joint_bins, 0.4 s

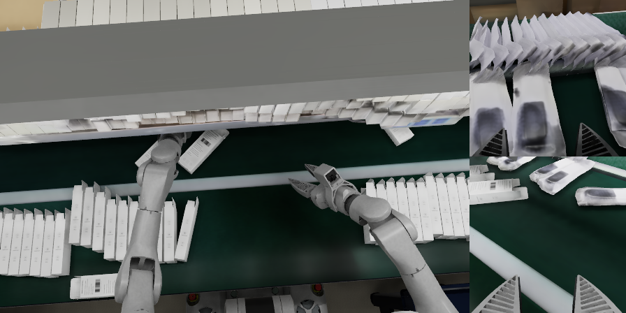R joints -69 -37 5 -142 29 -70 15, 455 -154 85, 58 40 -71, 57 -82 1, 60. L joints 32 18 14 -89 -28 48 11, 738 210 45, 80 -8 -60, -10 -100 0, 78. Camera 77 57 1313, 35 -1 -94, -7 -100 -2

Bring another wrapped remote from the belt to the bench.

128 128 128 128 128 128 128 132 125 120 127 136 132 124 135 170
